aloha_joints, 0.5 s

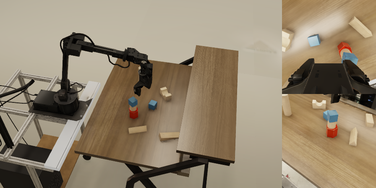R joints 10 13 1 2 78 37, 330 56 130, -2 1 -100, -47 -88 0, 50. Camera 548 -877 1057, -17 69 -70, 97 23 0
[0.176, 0.226, 0.024, 0.039, 1.366, 0.640, 0.99]

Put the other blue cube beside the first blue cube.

[0.091, 0.066, 0.182, 0.024, 1.343, 0.734, 0.99]
